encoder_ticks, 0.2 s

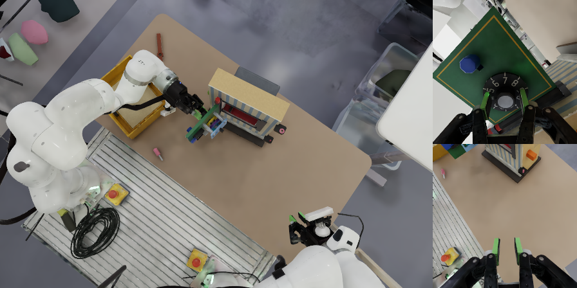R joints -54 -38 28 -132 48 91 -86, 424 -386 307, 20 48 -86, 81 -58 -14, 23. L joints -31 22 30 -116 -95 81 -96, 537 91 189, -12 -99 -1, 58 -6 -81, 46. Camera 361 -111 1267, 11 8 -99, 59 -81 0
1433,1621,2372,551,2600,3084,1068,23,1692,2301,2385,726,972,2972,952,46

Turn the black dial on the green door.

1433,1621,2372,551,2600,3084,1068,23,1690,2301,2382,724,964,2976,956,5
